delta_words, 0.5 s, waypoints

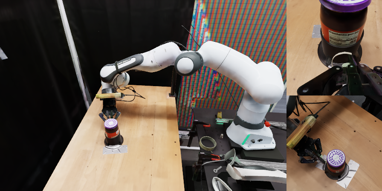R -183 683 652, 9 61 -78, -99 2 -10, 1. Camera 730, 0 58 81, 100 0 0

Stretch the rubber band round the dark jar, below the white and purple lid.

R left 3 down 12 near 3 tipaway 1 tipleft 1 close 1
